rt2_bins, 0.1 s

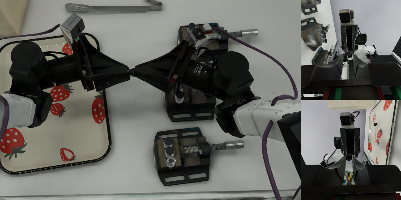R 332 11 178, 41 91 -2, -2 -1 -100, 17. L 329 49 175, 27 -96 0, 1 0 100, 25. Camera -5 5 857, 37 -2 -93, -1 -100 2

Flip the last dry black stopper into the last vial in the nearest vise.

0 128 126 128 126 127 128 255 128 131 128 128 128 129 182
